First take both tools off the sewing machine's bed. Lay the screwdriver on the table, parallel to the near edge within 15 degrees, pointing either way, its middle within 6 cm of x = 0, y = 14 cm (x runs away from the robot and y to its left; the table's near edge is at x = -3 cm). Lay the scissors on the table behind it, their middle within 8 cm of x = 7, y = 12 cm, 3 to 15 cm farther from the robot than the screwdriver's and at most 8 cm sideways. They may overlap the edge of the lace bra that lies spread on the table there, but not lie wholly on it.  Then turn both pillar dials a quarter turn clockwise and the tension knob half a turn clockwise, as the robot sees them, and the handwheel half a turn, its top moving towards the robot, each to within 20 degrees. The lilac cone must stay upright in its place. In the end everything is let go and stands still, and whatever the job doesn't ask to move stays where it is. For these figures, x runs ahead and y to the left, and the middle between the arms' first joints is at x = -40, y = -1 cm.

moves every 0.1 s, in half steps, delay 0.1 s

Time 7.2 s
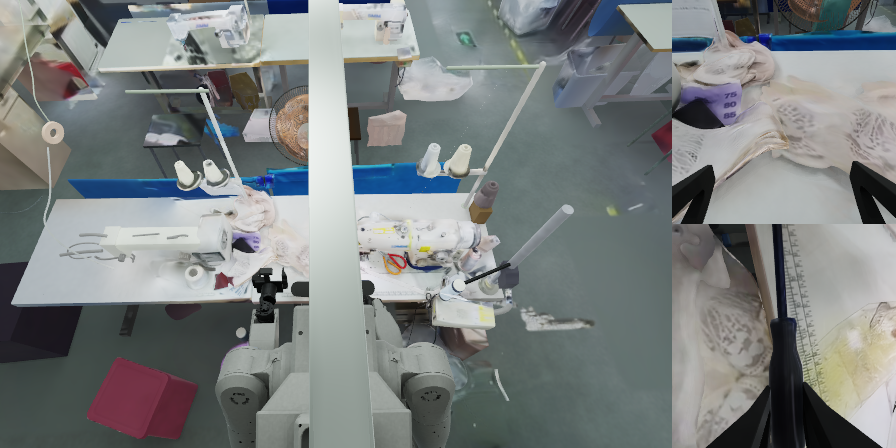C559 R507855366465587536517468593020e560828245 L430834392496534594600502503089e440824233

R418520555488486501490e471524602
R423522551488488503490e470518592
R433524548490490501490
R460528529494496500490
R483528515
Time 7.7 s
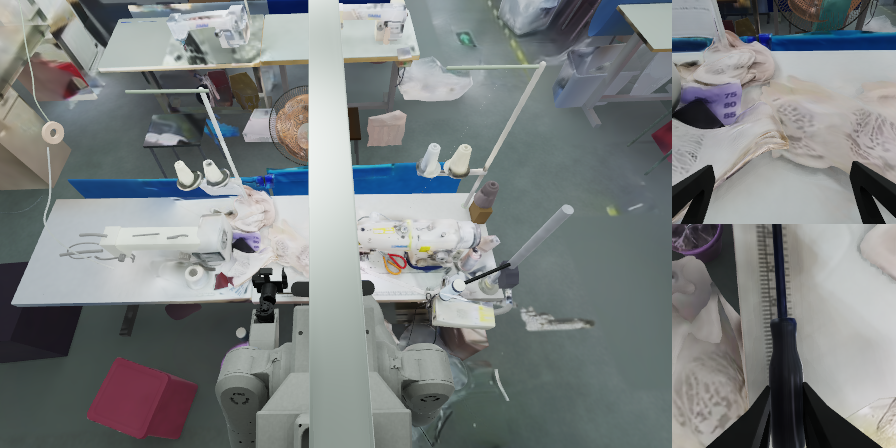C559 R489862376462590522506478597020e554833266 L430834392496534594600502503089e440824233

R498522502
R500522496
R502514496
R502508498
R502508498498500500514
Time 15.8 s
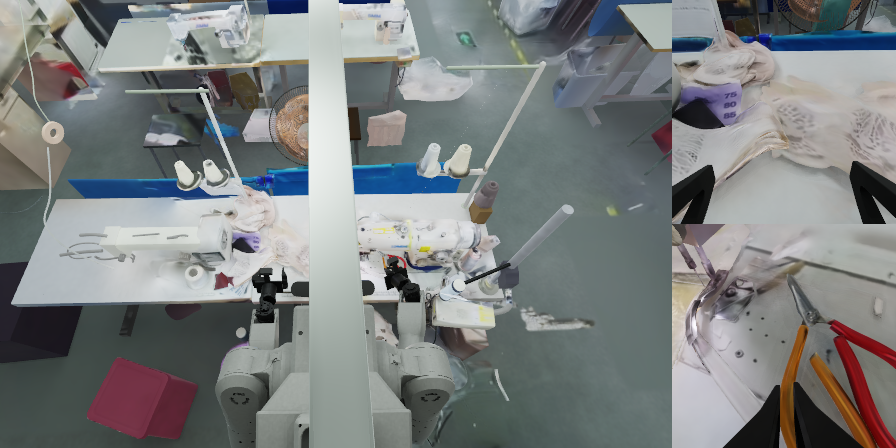C559 R550855401466558574591501542009e552830252 L430834392496534594600502503089e440824233

R471480388500486500492
R461492393498486500492
R457492427498476500492
R449490453498464500492e576484479
R451490477500460498492e590494508
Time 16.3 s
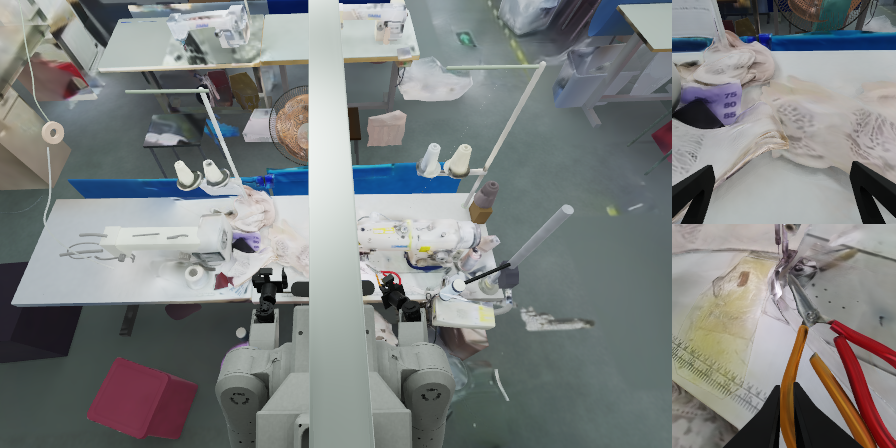C559 R539851378452558565581502558009e558824235 L430834392496534594600502503089e440824233

R451492481502458496492
R443494488502458498492
R438496492500460498492
R440496502502460498492
R439496508502460498492
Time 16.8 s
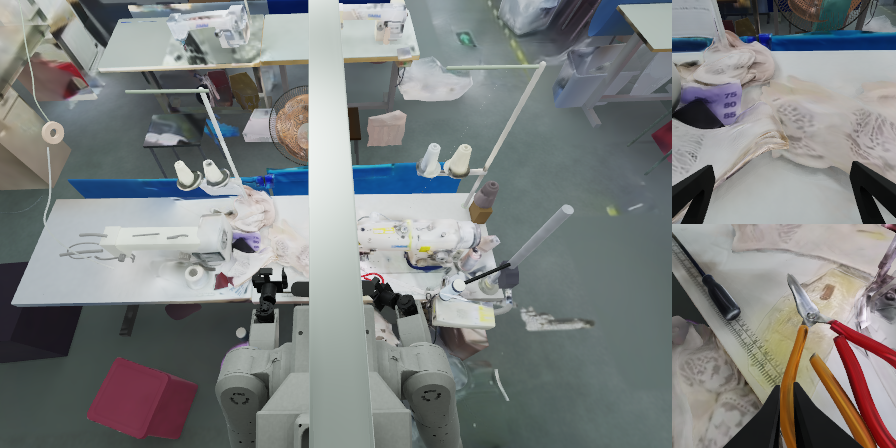C559 R525850374433558547558501581009e574824241 L430834392496534594600502503089e440824233

R433498520502462496492
R426500529502462496492
R430498535502464498492
R458496533502476498492
R462498534502478498492
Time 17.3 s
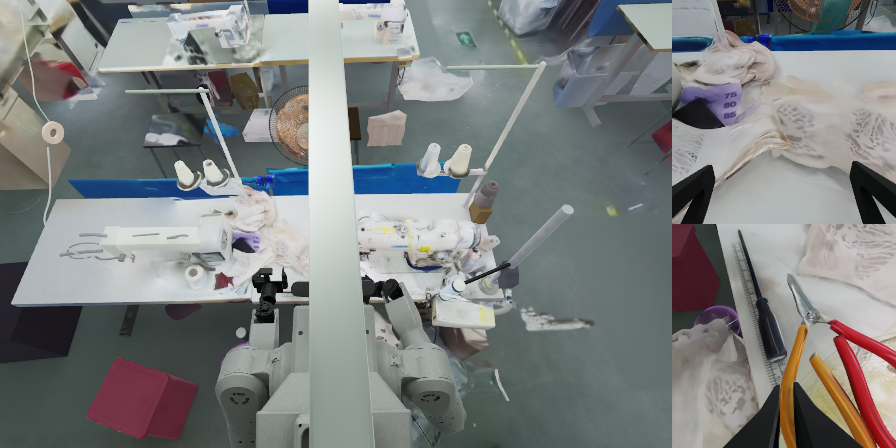C559 R506850376422559522528501596009e581828261 L430834392496534594600502503089e440824233

R472500524502484498492
R455508519500478498492
R467498522502482498492
R454498529502478498492
R466496526502484500492
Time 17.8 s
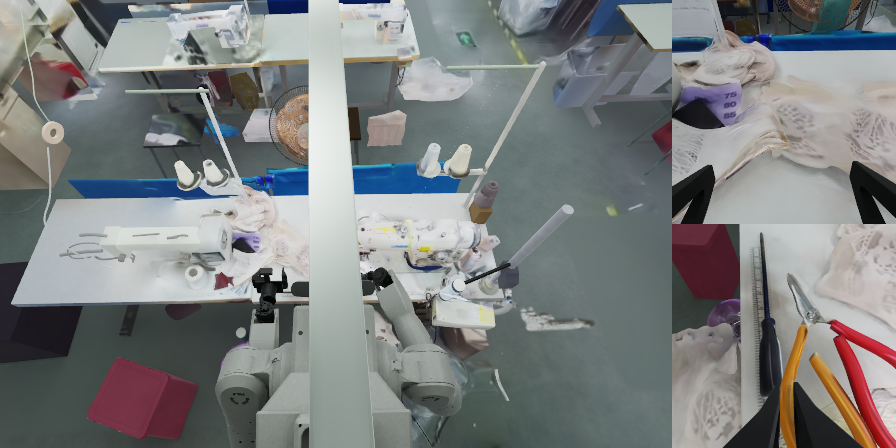C559 R497852380421560508510500600009e581829276 L430834392496534594600502503089e440824233

R454504529500480500492
R444510530502474500492e478498585
R446534529500482498492e474500566
R466540534
R485540521
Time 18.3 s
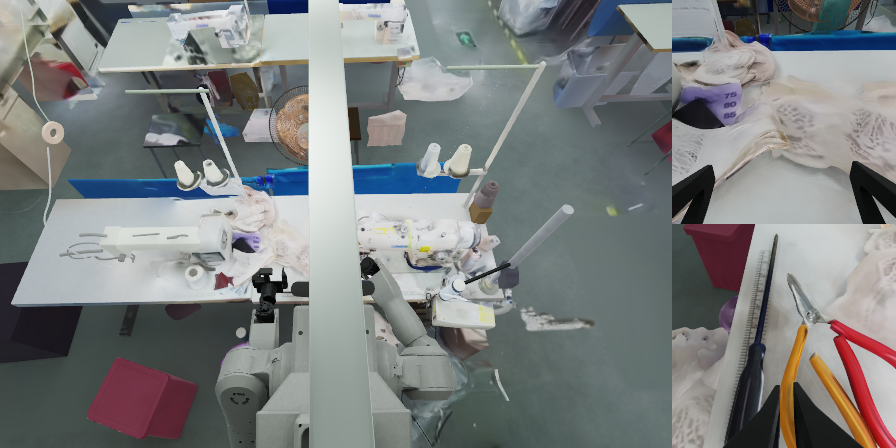C559 R486857388421561496494499600009e577829291 L430834392496534594600502503089e440824233

R492542503
R494530496
R494516498
R494508500
R496504500
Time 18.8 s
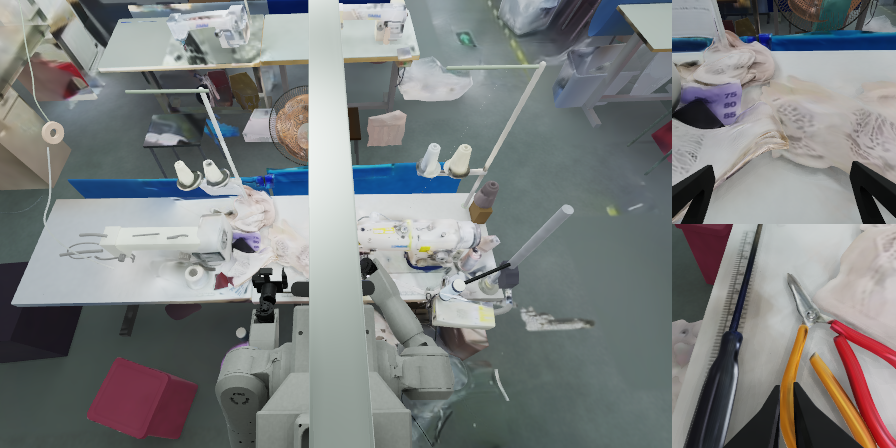C559 R486863388421561496494499600009e575829293 L430834392496534594600502503089e440824233

R496502498500500502514
R496502500500500500514
R494502498500500500511
R496502498
hold
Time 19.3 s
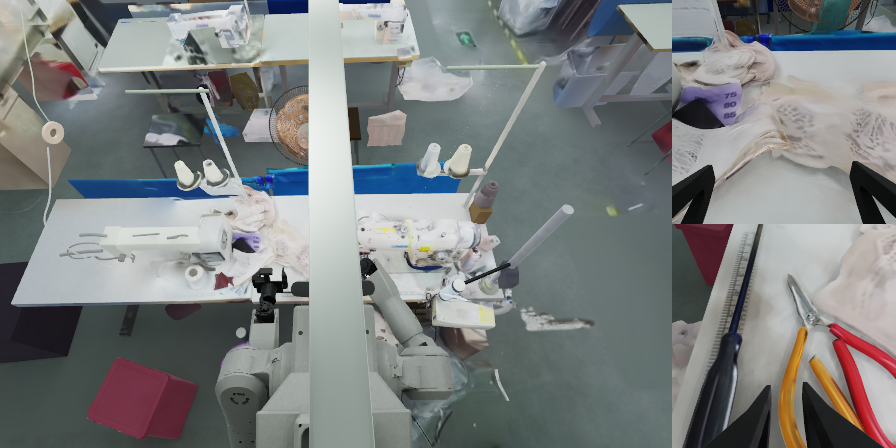C559 R485863388421561496494499600021e575830292 L430834392496534594600502503089e440824233

hold
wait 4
R508474499
R516444495
R525430492508506501500
R532436494514514499500
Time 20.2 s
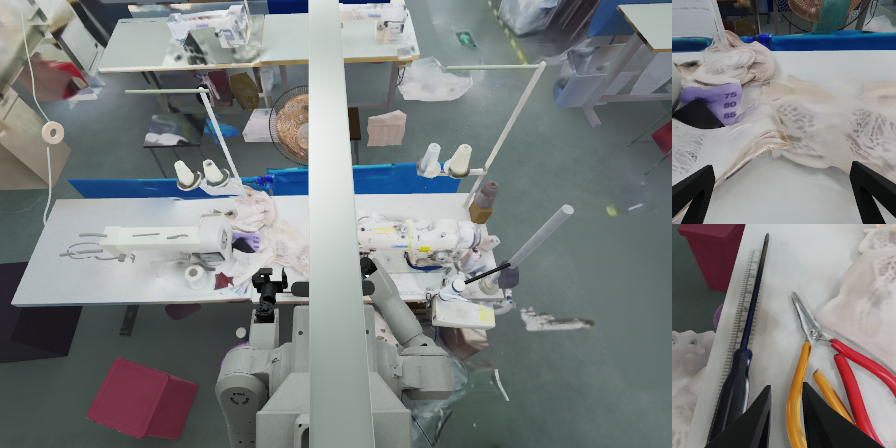C559 R485856387420560497494498600021e575830290 L430834392496534594600502503089e440824233

R535460484522526495500
R523482481518522495500
R518484471518522495500
R517486483516520495500
R523474483522524497505
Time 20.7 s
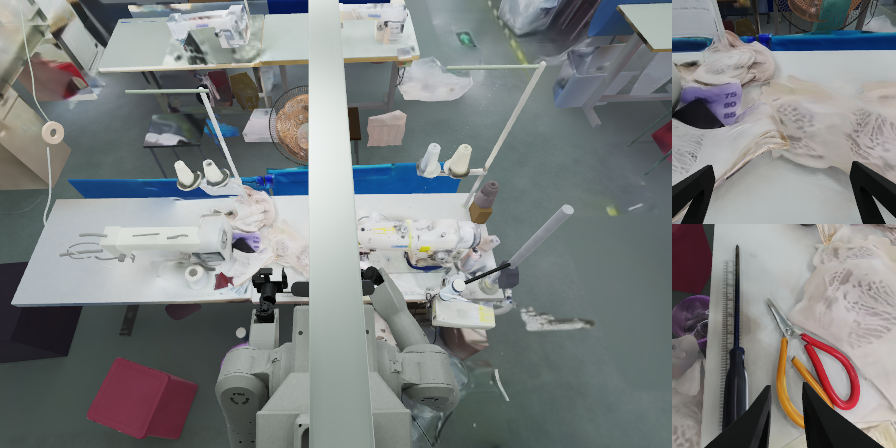C559 R491846386424560524514480597021e579829276 L430834392496534594600502503089e440824233

R519486485516520497505
R523482479518524497500
R515486483516518497500
R523472481524526496500
R529472486530536496500
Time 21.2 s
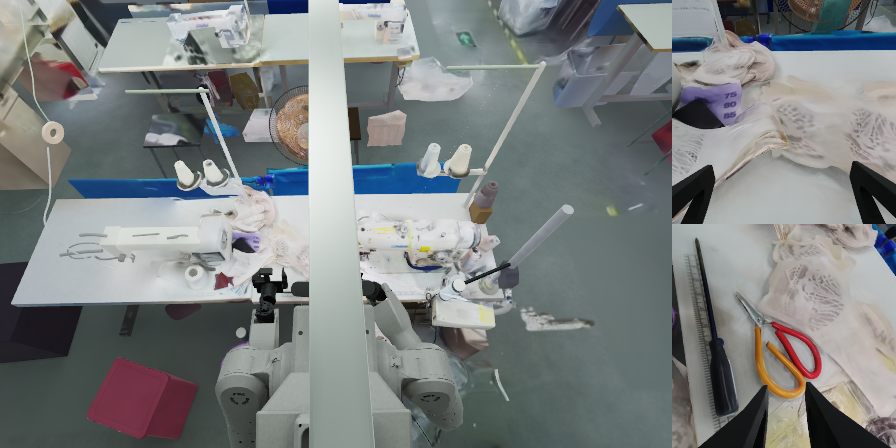C559 R497841384434556550533461586025e579828260 L430834392496534594600502503089e440824233

R517476483522526499500
R519482481522524495505
R536472496533534490505
R550456503539532479500
R550468501536522466500
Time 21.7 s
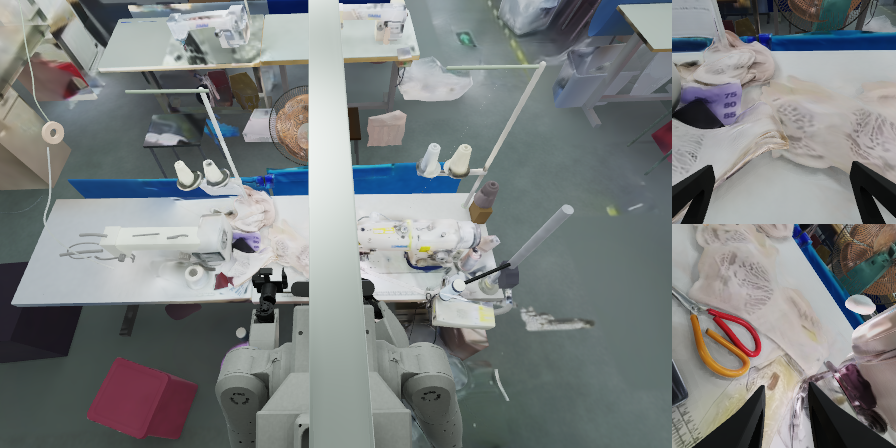C559 R507832384457540581551436558029e575825243 L430834392496534594600502503089e440824233

R559470516537518458500e536488496
R568470529539520456500e541492511
R570470535539520456500
R562474534537518458500
R564474534537518458500
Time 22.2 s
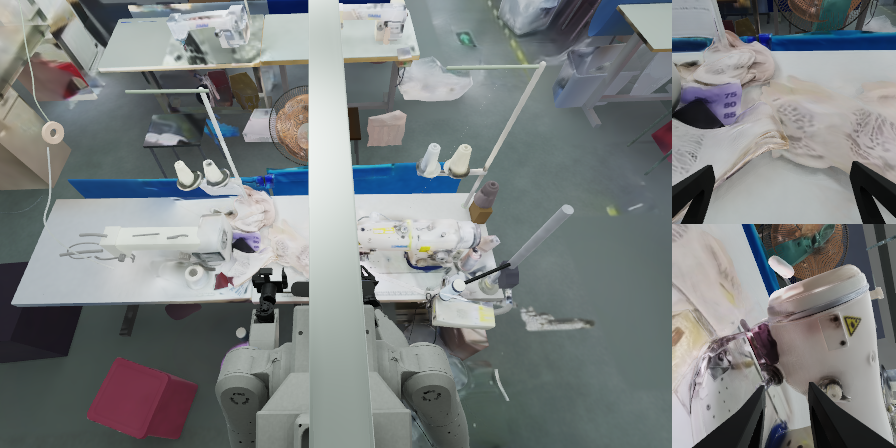C559 R522824389486518597530407522029e579822240 L430834392496534594600502503089e440824233

R566470536539520458500
R539484523522512475500
R513498511505502492500
hold
hold
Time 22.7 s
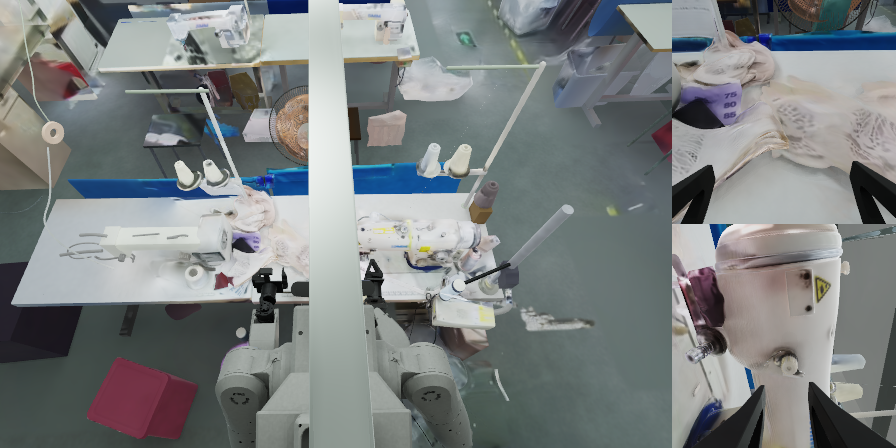C559 R532820394499500600509400500029e582823243 L430834392496534594600502503089e440824233

hold
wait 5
R499498516
R500494532
R500492538
R500496536
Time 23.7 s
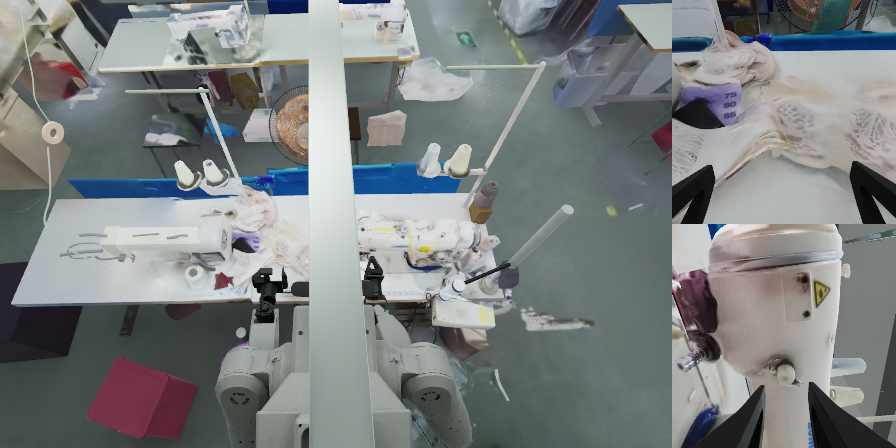C559 R532819398498500600509400500029e583824246 L430834392496534594600502503089e440824233

R500500526
R501502520
R499502510
R500502506
R500502504500502502494
